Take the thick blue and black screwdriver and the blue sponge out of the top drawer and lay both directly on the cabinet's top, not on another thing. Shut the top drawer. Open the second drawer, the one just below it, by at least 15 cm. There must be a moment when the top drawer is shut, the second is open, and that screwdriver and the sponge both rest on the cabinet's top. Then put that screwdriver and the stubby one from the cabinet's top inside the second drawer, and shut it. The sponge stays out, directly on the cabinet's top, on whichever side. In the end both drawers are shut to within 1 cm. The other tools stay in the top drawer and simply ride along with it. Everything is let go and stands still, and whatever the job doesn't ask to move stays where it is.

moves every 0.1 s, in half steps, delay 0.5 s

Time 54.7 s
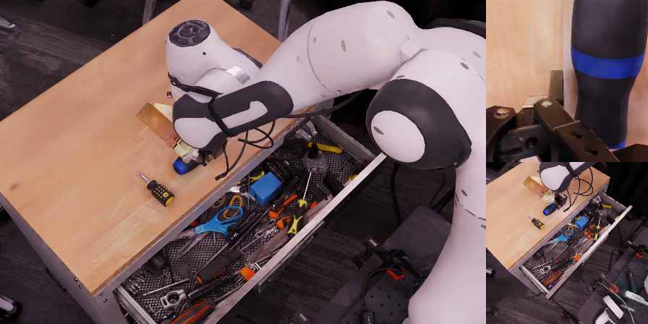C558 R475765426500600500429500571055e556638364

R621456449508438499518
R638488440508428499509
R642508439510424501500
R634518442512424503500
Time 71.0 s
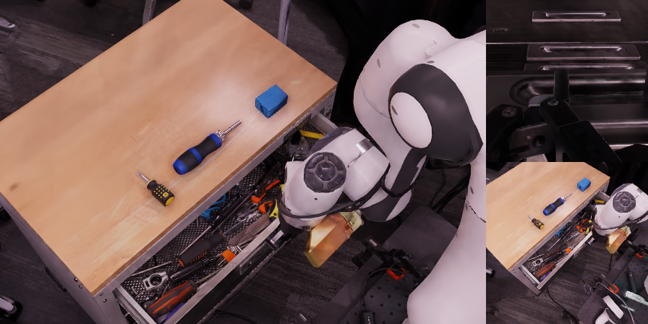C558 R517794393485598515429500429046e565636366

R408492589515500511500
R423492574513500509500
R427490570513502509500
R431490565511502507500
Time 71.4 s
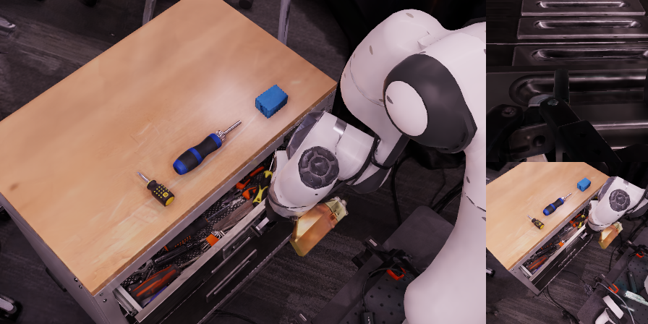C558 R508794401478595521429499429046e564639371

R432490563511502507500
R438490559510500505500
R440488557510500505500
R442488554510500505500
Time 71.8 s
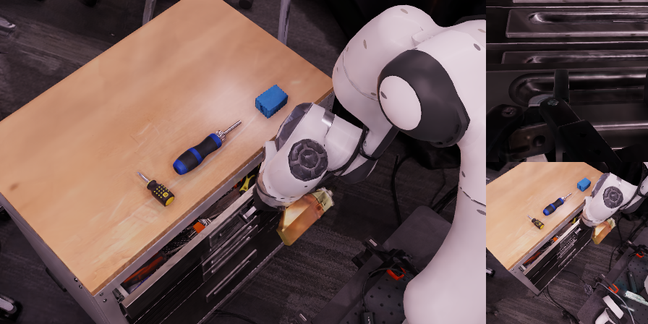C558 R502794408475594523429499429046e563642374

R444488552510500505500
R444488552510500505500
R442486554510500505500
R444486552510500505500
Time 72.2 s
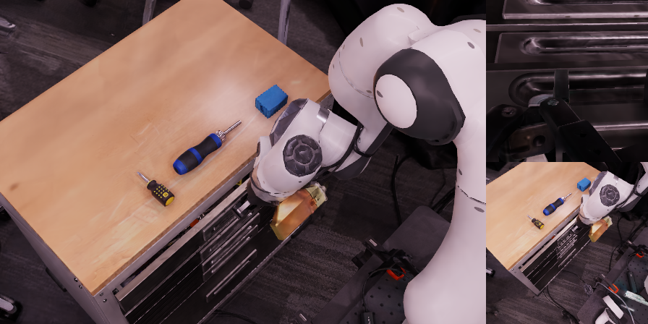C558 R499794411474593524429498429046e563643376

R447486548510500503500
R451486546508500503500
R455488541508500503500
R455486541508500503500
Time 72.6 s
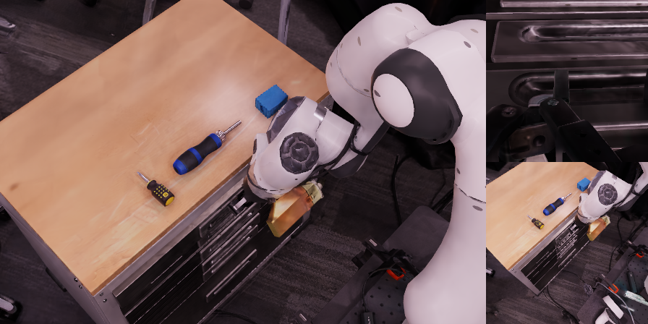C558 R497794413473593525429498429046e562644376

R457486541508500503500
R455486541508500503500
R455486541508500503500
R457486541508500503500
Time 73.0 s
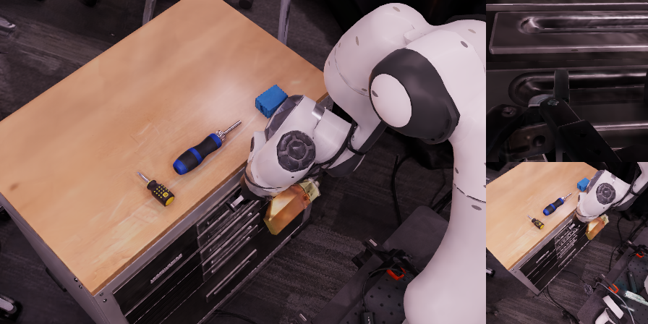C558 R496794414473593525429498429046e562644377

R471492518508500503500
R488498495508500503500
R495516460508502503500
R507534429508502503500
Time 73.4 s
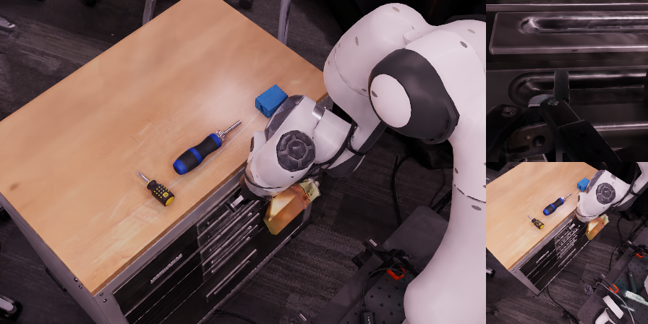C558 R496794414473593525429498429046e562644377

R478566415506504502500
R441590412504504502500
R406606417
R386616418
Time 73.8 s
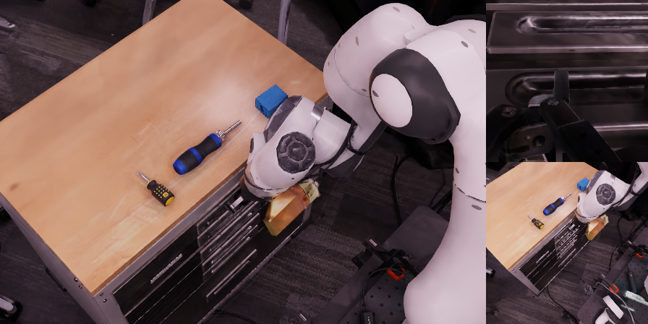C558 R495794412472592526430499428046e562645377

R386596454
R391572494
R421542518500504504500
R448520528502506504500
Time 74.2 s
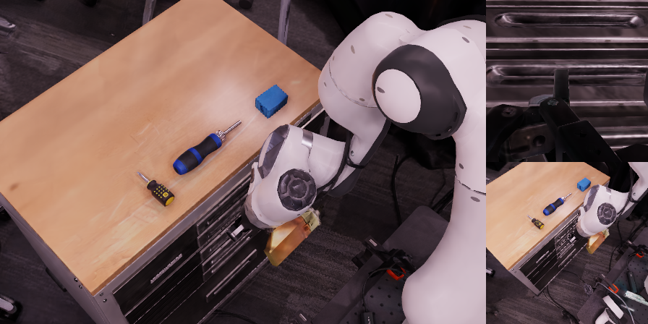C558 R493804398473592528430501429046e560649381

R472510524
R481504517
R485504515
R487504515
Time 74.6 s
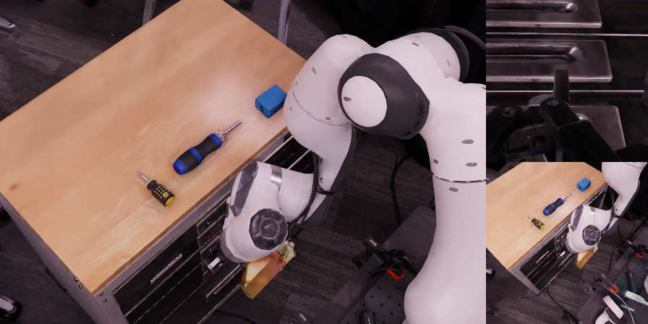C558 R480816390471592527430499428046e552659386

R487504511
R490504505
R492502499
R496500496
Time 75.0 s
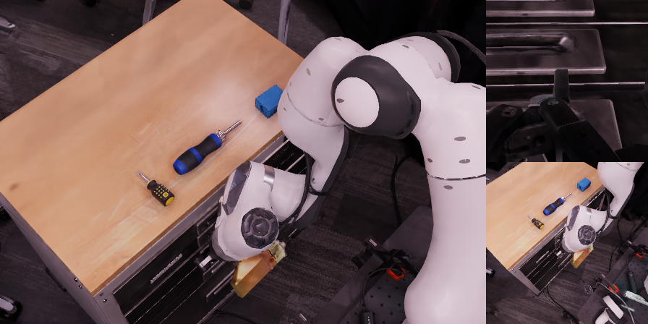C558 R478816392471591528430499429046e551662388

hold
hold
hold
hold
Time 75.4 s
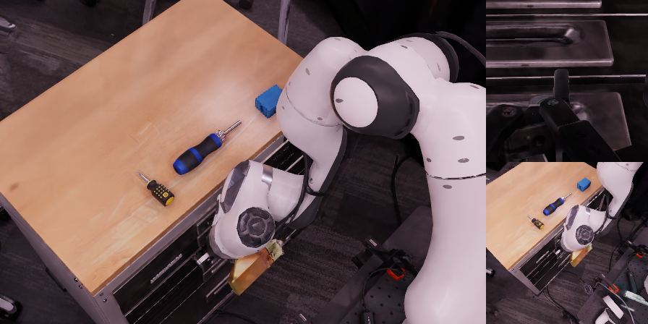C558 R477817393471591529429500430046e550663388

hold
hold
R495498508
R487498515
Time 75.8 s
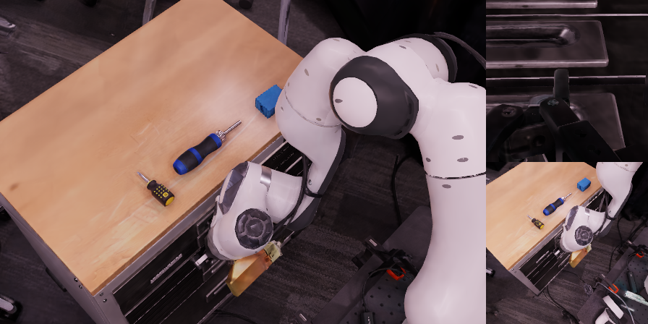C558 R477817393471591529429500430046e550663388

R483498519
R481500519
R483502515
R483504513
R483504513
R485504511496498500494
R485502511498498502494
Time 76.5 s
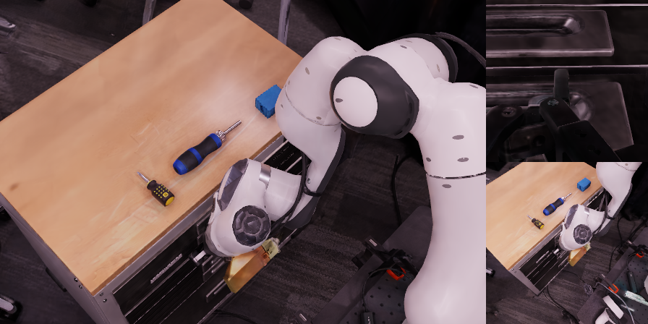C558 R475816396472591530429501430046e551663389

R487502511498500502490
R489502513498500502495
R489502513498500502491
R491500513498500502495
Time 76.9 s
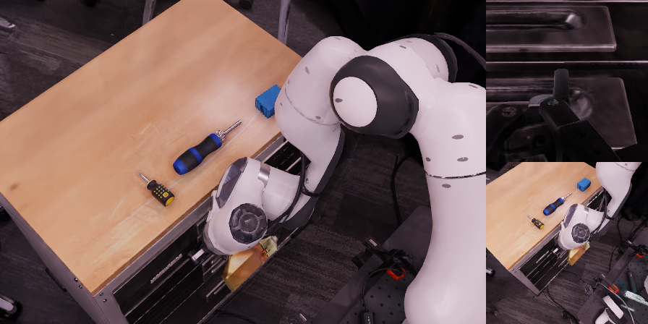C558 R475816396473591530429501430045e550663389

R491500513498500502492
R493500513
R493500513502500502492
R493502511502500502494
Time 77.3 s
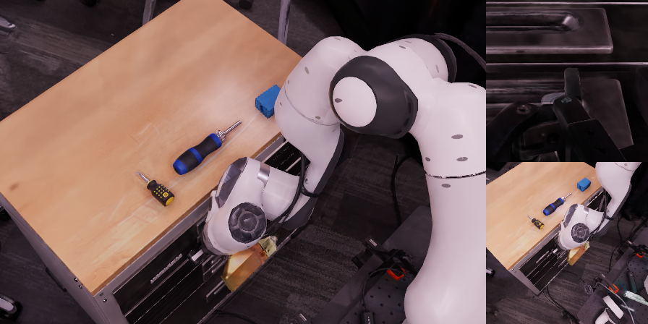C558 R475817395472592529429501429034e550664389

R493502511502500502473
R495502508502500502473
R495502508502500502473
R495502508
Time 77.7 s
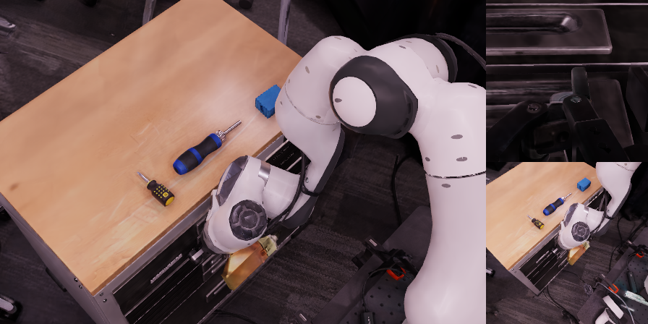C558 R475817395472592528429500429026e551664389

R495502508
R495502508
R495502508
R495502508
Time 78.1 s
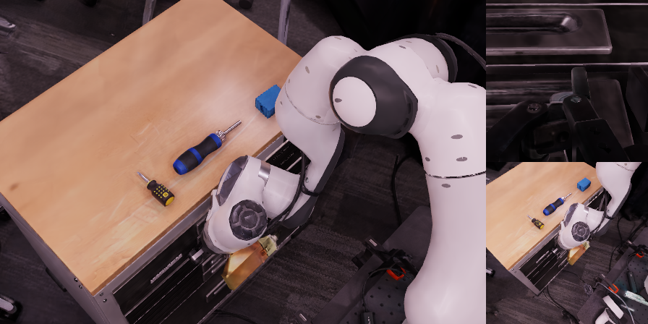C558 R475817395472592528429500429026e551663389

R495502508
R495502508
R508502495
R519502483500500500490
R534502469
R547502456498500498490
R566502437496500494490
R582502420493500492490
R599502402491500491490
R610500392489500489490
R597500407491502491490
R599500402489502489490
R601500402489502489490
R586500415491502491490
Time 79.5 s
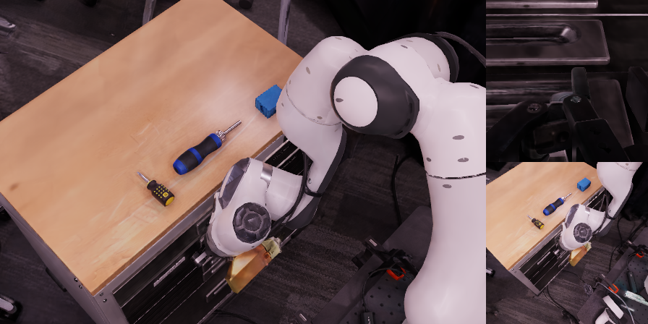C558 R478817392473593527430500429026e551662388

R594500409489502489490
R597500405489502489490
R588500415489502491490
R590500413489502489490
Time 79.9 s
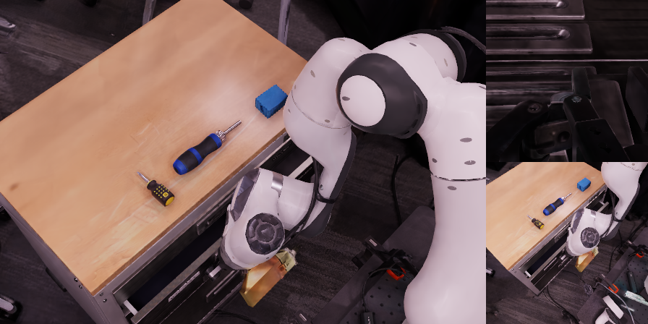C558 R487816383477594523430500429026e552659386

R586500417489500491490
R584500420489500491490
R579500424491500491490
R575500430491500491490
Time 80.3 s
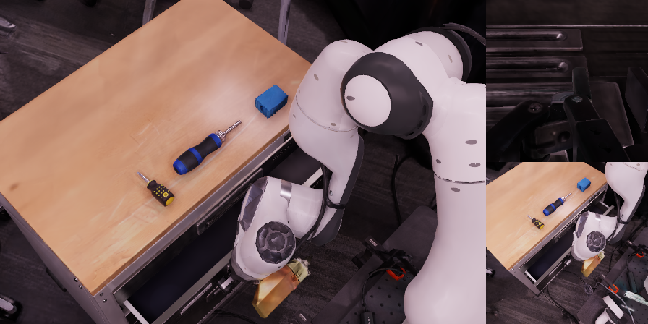C558 R494816376480596521429500429025e553657385

R568500437491502493490
R564500441493502492490
R560500445493502492490
R558500448494502494490
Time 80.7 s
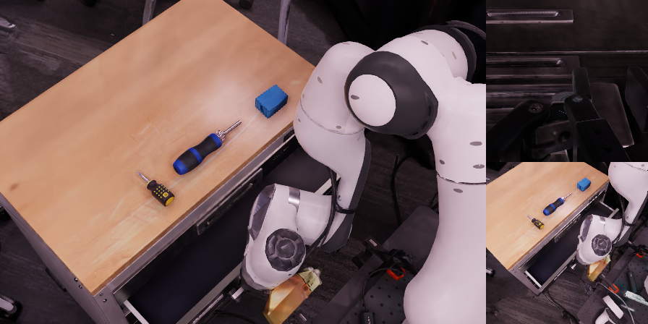C558 R500816370482597518429500429025e554655384

R558500448494502494490
R556500448494502494490
R553500452496502494490
R549500458496500494490
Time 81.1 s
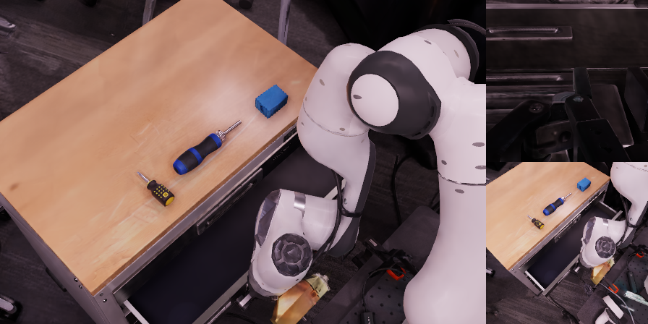C558 R503816366484597516430500429024e555654384

R543500461496500494490
R541500463
R542500465
R542500465
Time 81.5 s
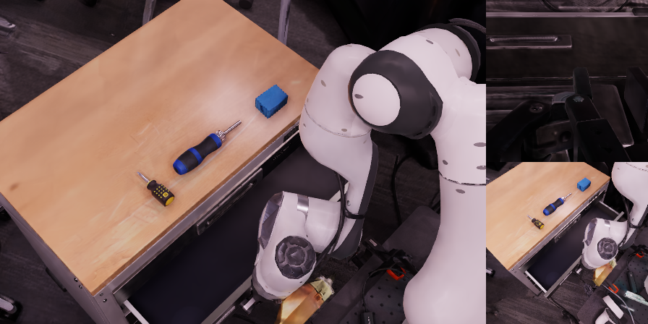C558 R505816364485598515429500429024e555654384

R542500465
R542500465
R542500465496500496523
R542500465496500496523
R542500465496500496523
R536498469498502496516
R528468476491502491507
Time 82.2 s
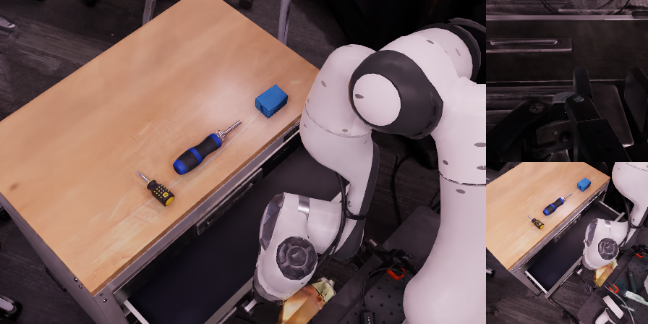C558 R506816364485598515429500429024e555654384

R519438483487500485500
R504384500483504481508
R492340523483506481508
R472314554491524489506e592334285
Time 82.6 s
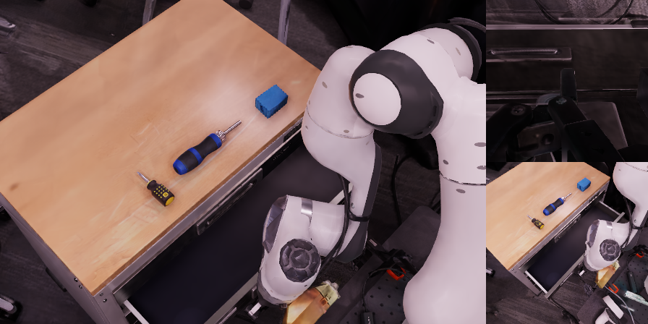C558 R510817360487598512429499429047e555653383

R462294577496542494500e603336244
R457282601498560496500e642360281
R463274627500578498500e674388331
R475272650500596494500e687416370
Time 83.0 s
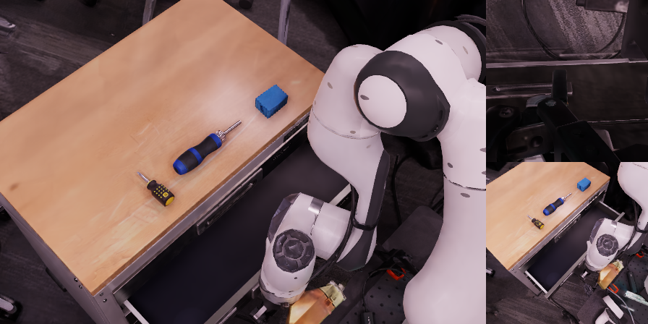C558 R512810356497600502427499432055e558647378

R478264668497610490500e685440396
R463260681495624492500e658454410
R444250691496634494500e624462419
R421258702496640498500e564466417
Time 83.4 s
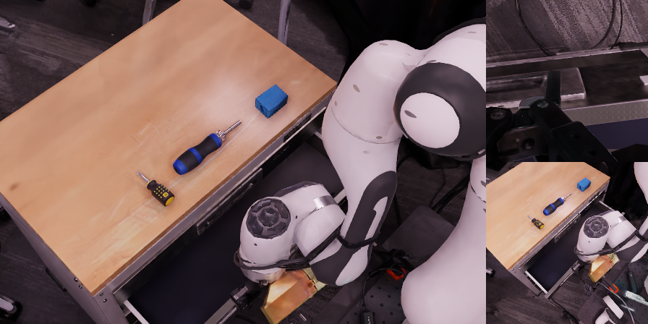C558 R502793360496600500420497440054e566636366

R403276704496640502500e500470414
R398328688498626502500e399476383
R412390637502586502500
R426444608512560493500
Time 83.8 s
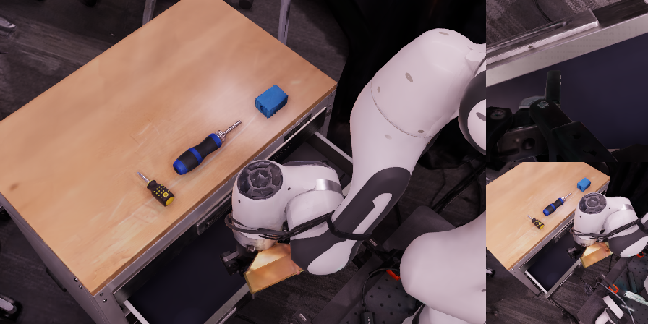C558 R502779373500600501406501466054e579630358

R434478585515540491500
R424494612517546489500
R412506641515556489500
R416512639511552489500
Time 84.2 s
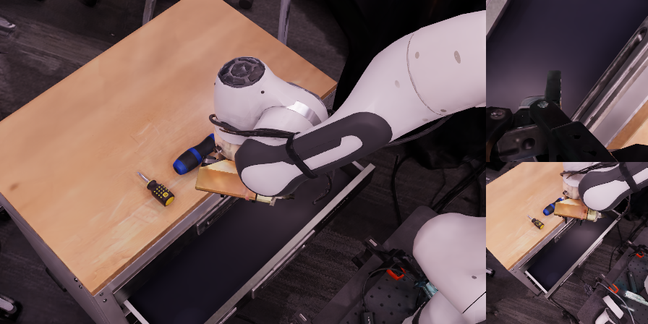C558 R492754399496600493405499530054e579627348

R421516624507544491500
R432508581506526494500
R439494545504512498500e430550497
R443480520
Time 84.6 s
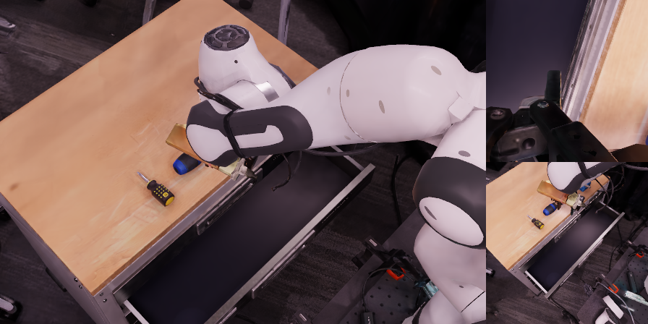C558 R485752411496600496417499556054e557630336

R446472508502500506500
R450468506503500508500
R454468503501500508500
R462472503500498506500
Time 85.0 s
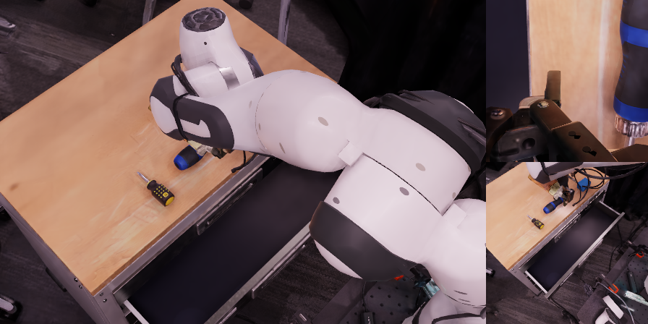C558 R482758425503600499429503571054e537639333

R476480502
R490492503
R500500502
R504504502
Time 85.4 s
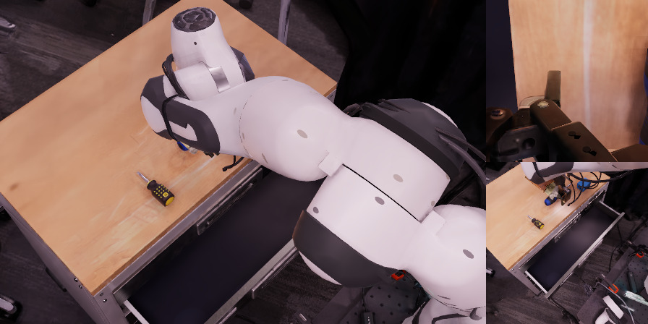C558 R478757426502600499430502571054e533642333

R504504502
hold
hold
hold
